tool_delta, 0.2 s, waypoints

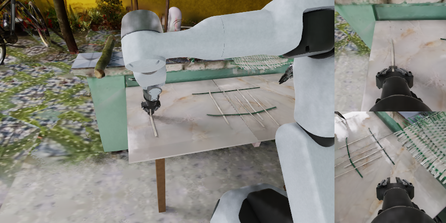R 687 584 1051, -40 91 15, 35 0 94, 27. L -90 643 810, -9 91 40, 97 0 23, 9. Camera 655, 0 61 79, 100 0 0

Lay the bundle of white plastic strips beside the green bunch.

R500500500500500500501 L504500496500501500491
